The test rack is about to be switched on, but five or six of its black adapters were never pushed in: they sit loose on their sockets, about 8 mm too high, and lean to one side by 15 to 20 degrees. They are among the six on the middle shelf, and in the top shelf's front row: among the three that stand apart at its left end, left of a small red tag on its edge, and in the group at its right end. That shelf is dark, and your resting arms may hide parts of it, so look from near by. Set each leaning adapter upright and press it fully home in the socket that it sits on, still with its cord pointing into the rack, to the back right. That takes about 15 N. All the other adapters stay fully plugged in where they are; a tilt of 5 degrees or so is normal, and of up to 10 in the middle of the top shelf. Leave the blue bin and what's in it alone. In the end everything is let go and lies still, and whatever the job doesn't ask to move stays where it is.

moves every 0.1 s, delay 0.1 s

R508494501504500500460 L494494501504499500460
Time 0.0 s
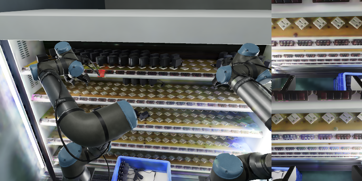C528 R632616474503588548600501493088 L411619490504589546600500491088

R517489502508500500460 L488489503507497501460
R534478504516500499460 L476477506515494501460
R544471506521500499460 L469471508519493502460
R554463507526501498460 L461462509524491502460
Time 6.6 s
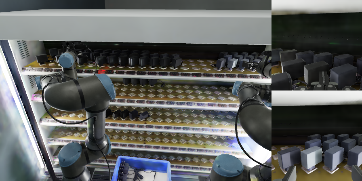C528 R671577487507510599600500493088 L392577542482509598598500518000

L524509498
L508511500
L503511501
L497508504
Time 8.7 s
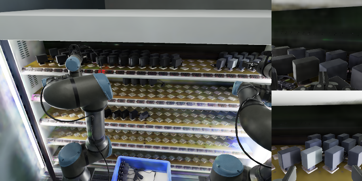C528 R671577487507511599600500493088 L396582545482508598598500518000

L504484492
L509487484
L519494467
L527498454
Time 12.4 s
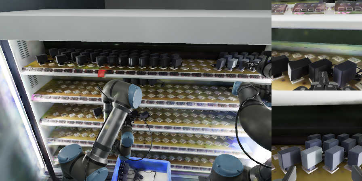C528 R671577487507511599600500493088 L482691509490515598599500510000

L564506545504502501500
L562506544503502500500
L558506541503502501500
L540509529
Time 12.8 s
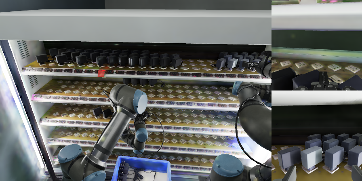C528 R671577487507511599600500493088 L506693524493510599600500507000

L525512518
L508513507
L503512504
L497509504
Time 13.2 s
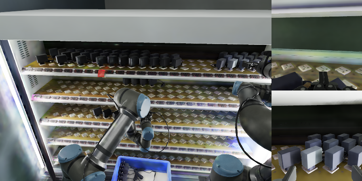C528 R671577487507511599600500493088 L515696531494509599600500506000

L494506506
L492506508
L491506509
L492506509
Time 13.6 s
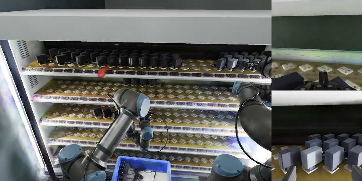C528 R671577487507511599600500493088 L513698533494509599600500506000

L493504507
L496505504
L498507502
L499506501
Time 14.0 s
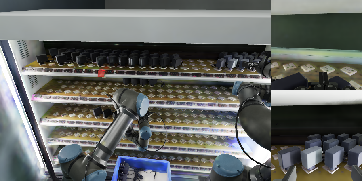C528 R671577487507511599600500493088 L511699535494509599600500506000

L499506500
L500497499
L500488498
L492485498
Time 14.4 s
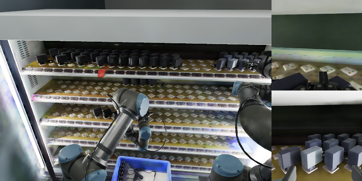C528 R671577487507511599600500493088 L511698536494509599600500506000

L485486499
L467493499
L455497498
L438500498
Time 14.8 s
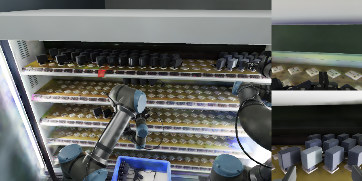C528 R671577487507511599600500493088 L503694535494509599600500506000

L433500498
L428499498
L429499498
L435499498
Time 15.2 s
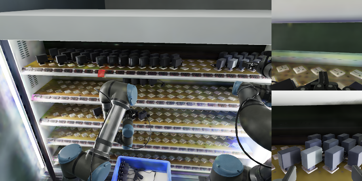C528 R671577487507511599600500493088 L479694535494509599600500506000

L442499498
L461504499
L474509500
L490512500
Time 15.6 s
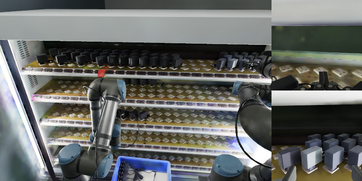C528 R671577487507511599600500493088 L460695535494509599600500506000

L494511500
L497507503
L494505507
L492505509
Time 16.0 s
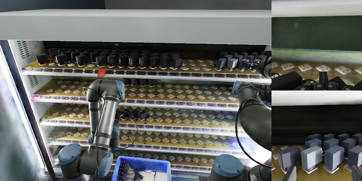C528 R671577487507511599600500493088 L458697535494508599600500506000

L492505509
L492505508
L493504507
L495505505
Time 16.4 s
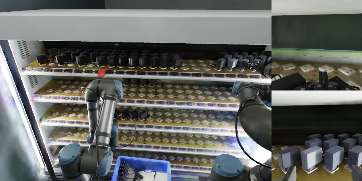C528 R671577487507511599600500493088 L455698539494509599600500506000

L498507502
L500506500
L500505500
L500505500
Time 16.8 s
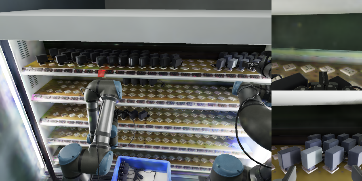C528 R671577487507511599600500493088 L454699540494508599600500506000

L500505500
L500505500
L500505500
L500505500
L500505500
L500496499
L500486499
L492484499
L485486501
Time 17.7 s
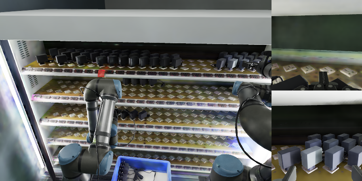C528 R671577487507511599600500493088 L454696540494509599600500506000

L467495503
L455497504
L438500506
L433501506
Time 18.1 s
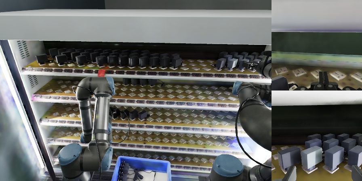C528 R671577487507511599600500493088 L444694541494509599600500506000

L435501506
L442502505
L460506504
L473510503
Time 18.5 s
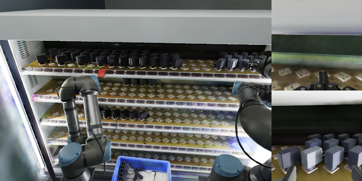C528 R671577487507511599600500493088 L421694544494509599600500506000

L490511501
L496510500
L503507497
L505505495
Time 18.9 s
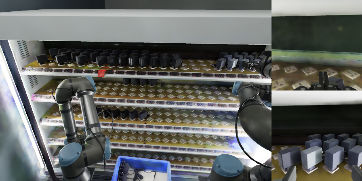C528 R671577487507511599600500493088 L414697545494509599600500506000

L507504493
L507504493
L506504493
L506504493
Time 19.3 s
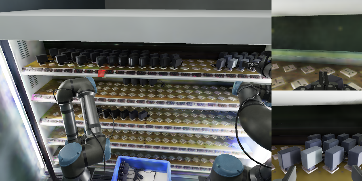C528 R671577487507511599600500493088 L416698543494508599600501506000

L504506495
L502508498
L500506500
L500504500
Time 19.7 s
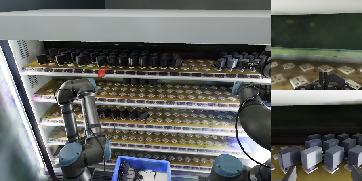C528 R671577487507511599600500493088 L417699541494508599600501506000

L500495499
L500485498
L502481488499501499540
L505485479499500500540
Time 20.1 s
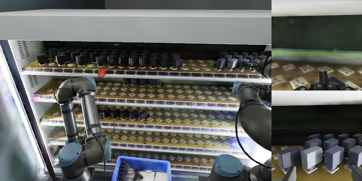C528 R671577487507511599600500493088 L417696541494509599600500506001

L509492461498500500540
L512493450497500500540
L511496453496500499540
L509497465497500499540
